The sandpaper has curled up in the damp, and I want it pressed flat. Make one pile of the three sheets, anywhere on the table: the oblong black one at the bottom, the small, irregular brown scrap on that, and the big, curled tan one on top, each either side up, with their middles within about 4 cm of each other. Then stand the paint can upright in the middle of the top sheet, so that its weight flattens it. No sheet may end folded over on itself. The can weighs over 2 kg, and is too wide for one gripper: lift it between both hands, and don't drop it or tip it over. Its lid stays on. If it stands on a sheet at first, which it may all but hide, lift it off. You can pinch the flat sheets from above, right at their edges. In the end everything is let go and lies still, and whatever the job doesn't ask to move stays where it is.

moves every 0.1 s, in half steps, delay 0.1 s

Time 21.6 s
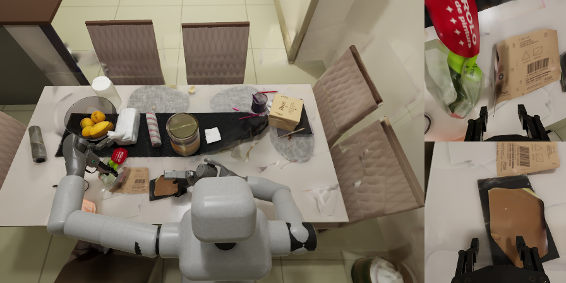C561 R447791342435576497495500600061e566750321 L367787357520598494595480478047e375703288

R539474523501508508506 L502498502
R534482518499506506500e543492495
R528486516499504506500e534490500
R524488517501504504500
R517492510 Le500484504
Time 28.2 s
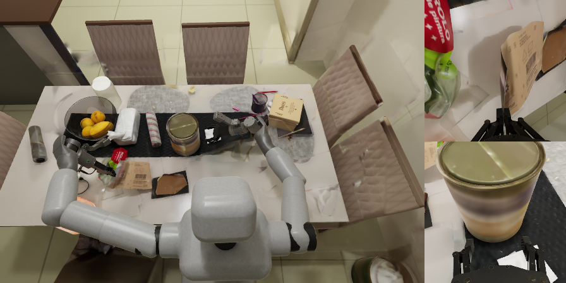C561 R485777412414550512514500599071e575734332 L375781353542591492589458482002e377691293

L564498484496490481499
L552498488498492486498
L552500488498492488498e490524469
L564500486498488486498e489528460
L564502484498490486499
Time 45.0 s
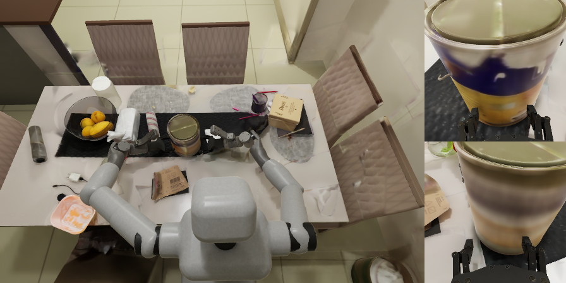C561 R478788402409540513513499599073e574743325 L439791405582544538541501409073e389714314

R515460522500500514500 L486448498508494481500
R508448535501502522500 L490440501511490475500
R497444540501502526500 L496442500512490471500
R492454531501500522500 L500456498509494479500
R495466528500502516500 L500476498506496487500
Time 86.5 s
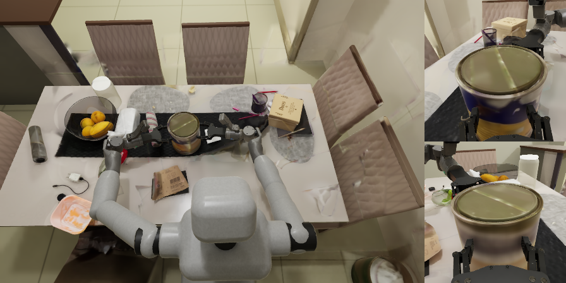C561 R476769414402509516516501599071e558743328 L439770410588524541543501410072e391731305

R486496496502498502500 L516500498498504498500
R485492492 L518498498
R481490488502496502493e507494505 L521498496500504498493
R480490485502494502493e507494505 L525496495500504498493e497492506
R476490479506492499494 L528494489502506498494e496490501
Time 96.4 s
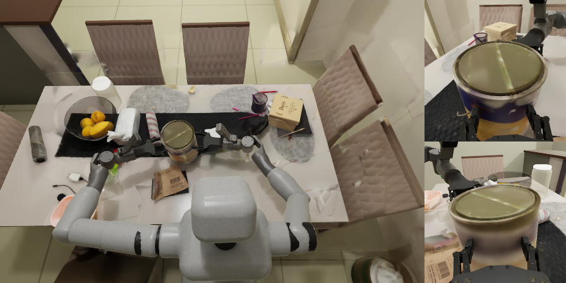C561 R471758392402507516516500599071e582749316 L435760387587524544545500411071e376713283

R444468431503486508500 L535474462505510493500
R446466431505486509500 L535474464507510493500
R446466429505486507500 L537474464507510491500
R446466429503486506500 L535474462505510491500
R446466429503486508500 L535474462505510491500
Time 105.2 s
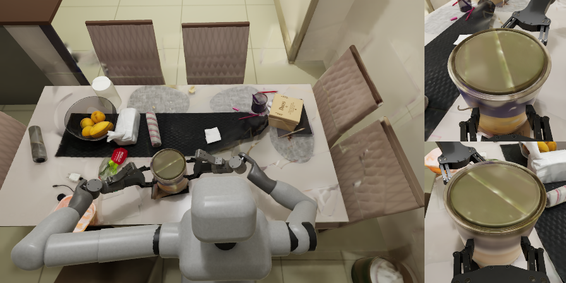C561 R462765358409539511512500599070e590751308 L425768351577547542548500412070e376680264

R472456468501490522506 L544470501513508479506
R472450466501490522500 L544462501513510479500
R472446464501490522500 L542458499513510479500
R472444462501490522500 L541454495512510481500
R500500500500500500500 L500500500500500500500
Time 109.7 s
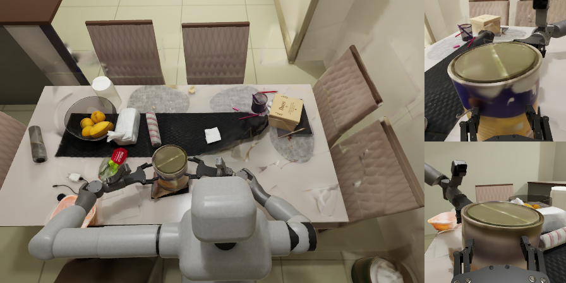C561 R463763360403481517517501599069e583760294 L426770357587525542543501410069e373696271

R468466464503492506500 L538486489503510492500
R465460457505490509500 L542482487505510491500
R500500500500500500500 L500500500500500500507
R500500500 L500500500500500500500
R504508500 L502502502
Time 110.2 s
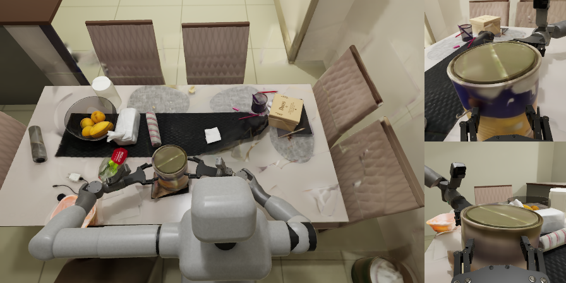C561 R463762360403481517518500598068e583761293 L426770356587524542544500410069e373696271

R502506500
R500504500
hold
hold
R499510506500496500505 L501504504500502500514
R499516512500494502505 L499510510498502500505
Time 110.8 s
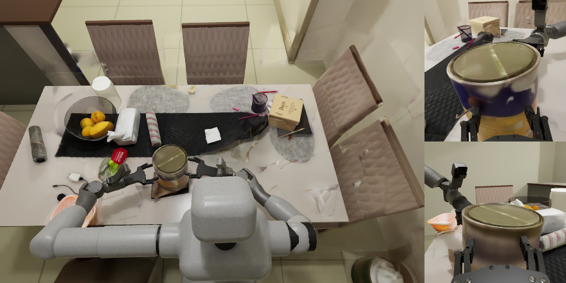C561 R464762360403480516516500599067e583760294 L426771357588523541542500409068e373698271

R500522518500492502500 L497514512498504500500
R500524518500492504500 L494518513
R500526516500492502500 L495520509498504502500
R499528510500490502500 L497520506
R499518506500494502500 L498512504
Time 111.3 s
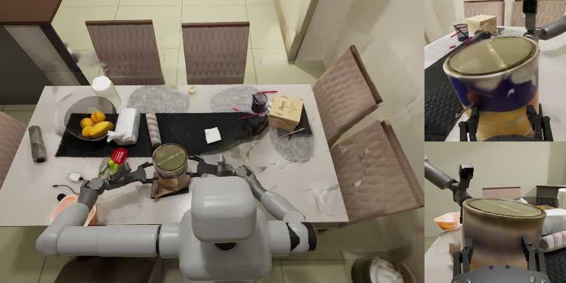C561 R464767363403477508508500600071e577760299 L426774359590523538539500408072e373703274

R499516506498496500500 L498510502498502500500
R500516504500494502500 L498512500
R498516504 L498512502
R496512503498498500500 L502510502500502502500
R496508501498496500500 L504508502
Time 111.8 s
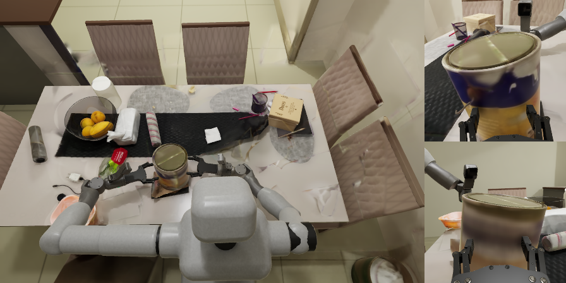C561 R464771364403475504504501600071e573760303 L426776359590524537538500407072e374706275

R494504497 L506502503
R491502495 L508500499
R489500491 L510500499498500498500
R487496488502498500500 L510498497
R490496487 L510498497
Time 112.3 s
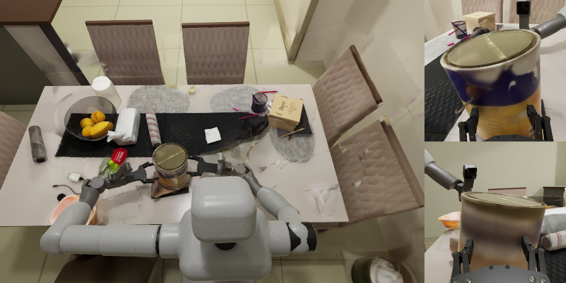C561 R463771365403476504504501600072e572760304 L426777360590524537538501407073e374706275

R491498489 L511498495
R491498489 L511498495
R491498489 L510498497
R491498489 L510498497
R491498489 L510498497
R491498489 L510498497
R491498489 L510498497
R491498489 L510498497
R491498489 L510498497
R491498489 L510498497
R491498489 L510498497
R491498489 L510498497
R490496487 L511498495
R488496486 L511496495
R488494482500496502493 L511496491500504496493
R489494478500496502493 L512494487500504496493
R489494474500496500494 L512496483500504498494
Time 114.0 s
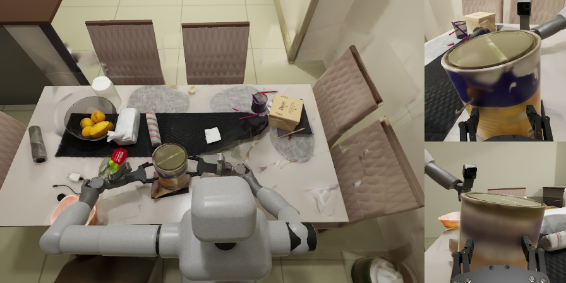C561 R463771365403475504504501600070e572760303 L425776360590524537538500407071e374705275

R487494472 L514496482
R487494474 L514496484
R487496474 L514496486
R489498478 L515496490
R488498480 L515498492
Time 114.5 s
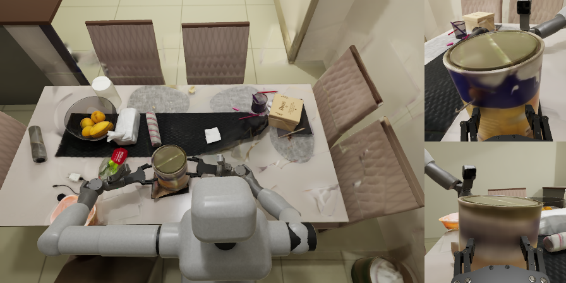C561 R463770363403475504504501600068e574760302 L425776358590525537538501407068e373704274

R488498482 L515498494
R488500482 L515498494
R488500482 L515498494
R488498482 L515498494
R488498482 L515498494
R488500482 L515498494
R488500482 L515498494
R488498482 L515498494
R488498482 L515498492
R488500482 L515498492
R488500482 L515498494
R487492478502494502500 L517492492
R485484476502494502500 L519486492501504494500
R481476473502494500500 L519480490503504494500
R479468473502494498500 L521476491503504494500
R477462471504492500500 L523474491503506494500
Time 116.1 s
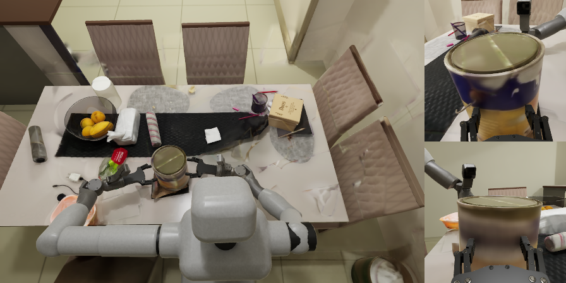C561 R463769362403477504504502600068e575760301 L425775357590524537538500407068e373703273

R477458471504492500500 L527472493503506494500
R475454471504492500500 L529470494503506494500
R476450469506492501500 L531466494505506493500
R500500500500500500500 L500500500500500500500
R500500500500500500500 L500500500500500500500
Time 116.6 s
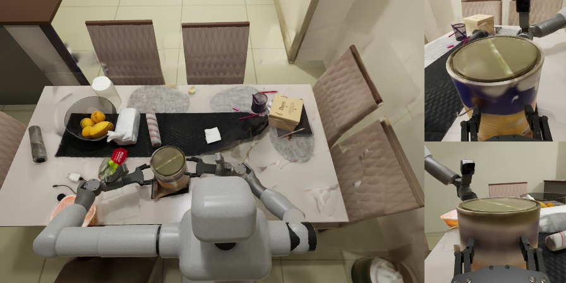C561 R461764360402478502502500600066e578760301 L423773356589525537538501408067e373700272

R503524510497502496500 L514504502
R502510500 L506506503
R499506496 L504504500
R497504494
R497504494
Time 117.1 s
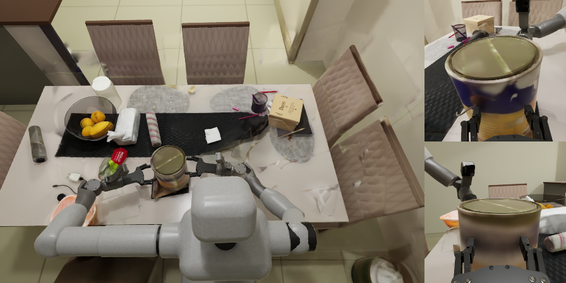C561 R462767362402480504504501600066e576759302 L424773356590523537538501407066e373702273

R496504500500496502506 L503502504498500498506
R493506505501492504506 L505504511498502498506
R493506511501490506500 L504504515
R493506511499490506500 L502504514500502498500
R493504507499490508500 L503504508500502496500
R493504505501490508500 L505504505
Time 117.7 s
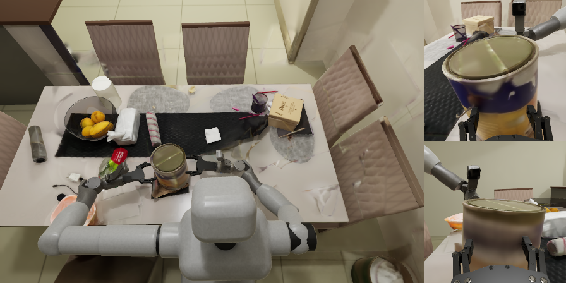C561 R462768365403475498497501600072e572759306 L424774359591522536537500407073e373704274

R490502499501492504500 L510500501500502496500
R487498494 L512498499
R487494488 L514496498
R488492484e507494507 L517496496500504496500
R491492479500496502492e511494507 L517494492500504496492
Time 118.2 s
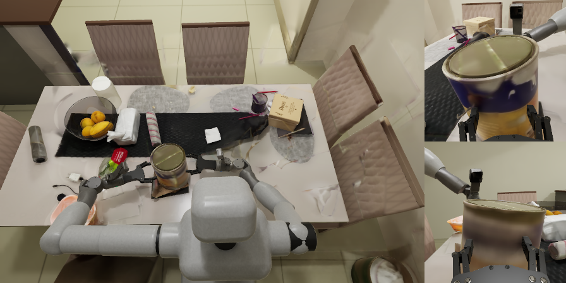C561 R462768366404472496495502600073e568758309 L424774359591521536537500407073e374705275

R491494475502494502492 L518494488500504496492
R491492475502494500489 L516494486500504498490
R492492471502494500493 L516496486500504498493
R492492471502494502495 L514498486500502498495
R491496475502494502500 L516498488
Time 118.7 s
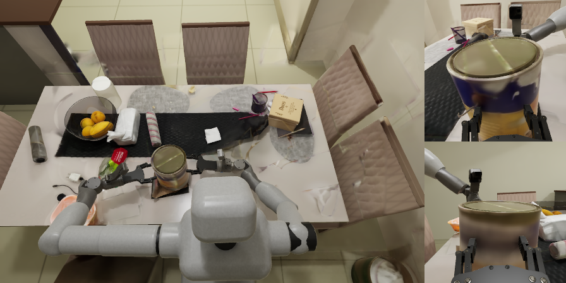C561 R463768365404472496495501600064e571757309 L424773358591521536537500407064e373704274

R489496476 L515500490
R488496480e503496504 L515500492
R488496480e503496504 L515500492
R488498480 L515500492
R488496480 L515500492
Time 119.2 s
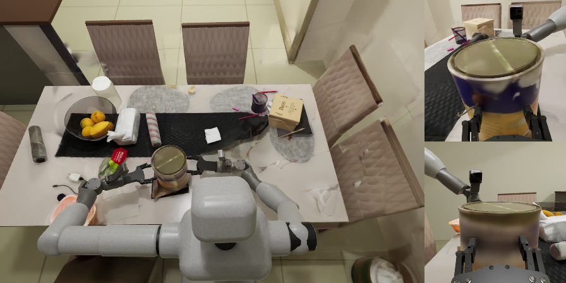C561 R463767364404472495495501600063e572757309 L425773357591521536537501407063e373704274

R488496480 L515500494
R488498482 L515500494
R488498482 L515500494
R488496482 L515500494
R488496482 L515500494
R488498482 L515500494
R488498482 L515500494
R488496482 L515500494
R486492480502494500495 L515496492498504500495
R487488478502494498505 L517492492498504502495
R485482478502494496504 L519488492495504505494
R483478476502494496500 L523482495497506508495
R479474473504494499500 L525478495497506508500
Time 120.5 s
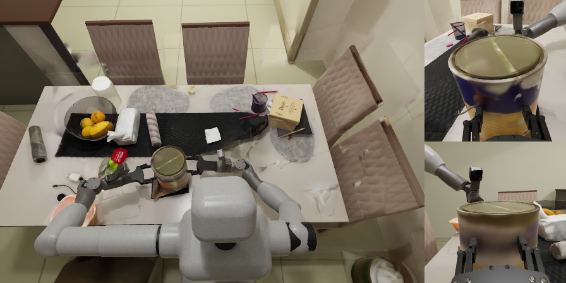C561 R463766364404474495495501600059e574757309 L424773357590527536537500407060e373701273

R477472473504492499500 L529474497497506508500
R477470471502492498500 L532472498499506506500
R476468469504492499500 L536468500501506506500
R500500500500500500500 L500500500500500500500
R500500500 L500500500500500500500
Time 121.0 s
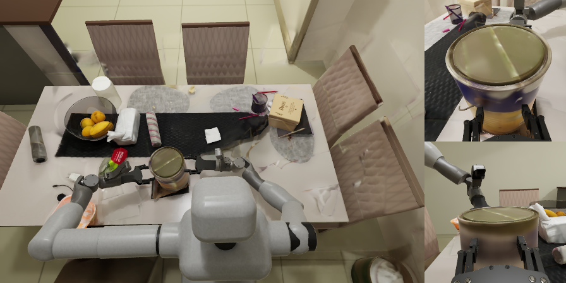C561 R462762362403477494494500600058e576756309 L422772356586537534537500407058e373696270

R496504498 L496518500
R498504498 L500508498
R498504498 L500504500
hold
hold
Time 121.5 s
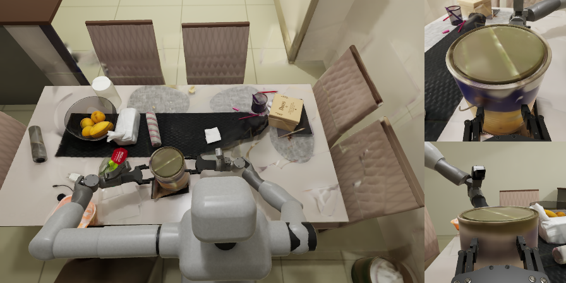C561 R462763363403476494494501600057e576756309 L422773356586537534536500407057e373697271

R496506500500502496514 L504500502500500496509
R494512499501504492509 L506498503501498492509
R494514497501504492507 L508496503503498492510
R495514493499504494500 L506496501503498492500
R495516489499504494500 L504496500503498492500
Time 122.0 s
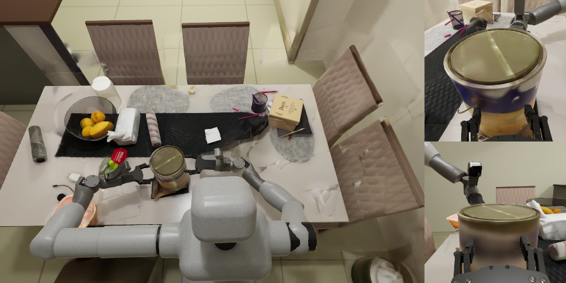C561 R461764364402480497497500600068e577756309 L423773356588533535537500407067e373698271

R496516487499502494500 L504498499503500494500
R496510485 L508498499
R494506483 L510496499500502496500
R496502481500496500495 L512496498500502496494
R496500481500496500495 L514496498500502496494
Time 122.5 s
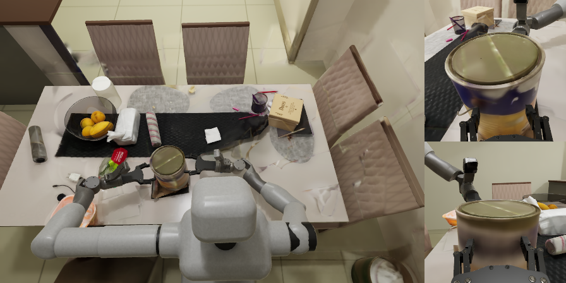C561 R461765364402482500500501600069e579756308 L424772357588530536538500407069e373698272

R496500481500496500494 L514496498500502498494
R496500481 L515496496
R494500481 L515498496
R492500483 L513498496
R492500483 L513498496
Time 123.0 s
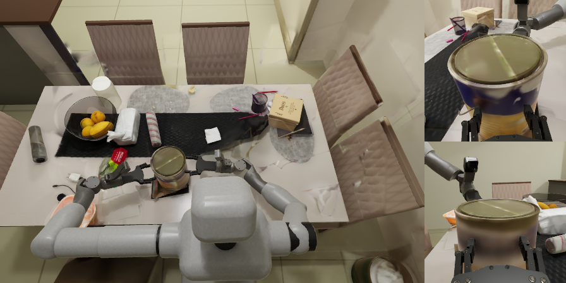C561 R462765363402482500500500600065e579756307 L424772357588530536538500407064e373698271

R492500483 L513498496
R492500483 L513498496
R492500483 L513498496
R492500483 L513498496
R492500483 L513498496
R492500483 L513498496
R492500483 L513498496
R492500483 L513498496
R492500483 L513498496
R492500483 L513498496
R489494478502494502495 L517494496500502496500
R485488476502494502505 L521490495503504494500
R481484471501492504500 L525488495503504494500
R478478469501492504500 L529484495503506494500
R476474465503492506500 L533482496505506493500
R472470462503490506500 L539478497505506491500
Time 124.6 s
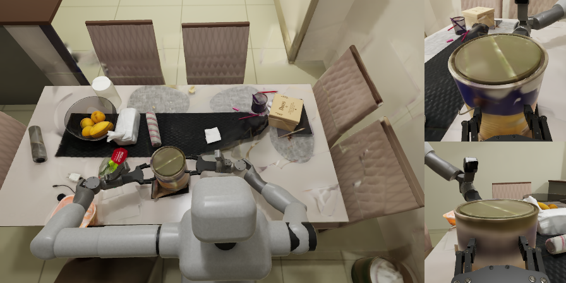C561 R462765363402482500500501600064e580756307 L424772356588530536538500408064e373698271

R473464460503490506500 L541472497505508491500
R471458460503490508500 L542466499505508491495
R471452460505490509500 L544458499505508491505
R500500500500500500500 L500500500500500500500
R500500500 L500500500500500500500
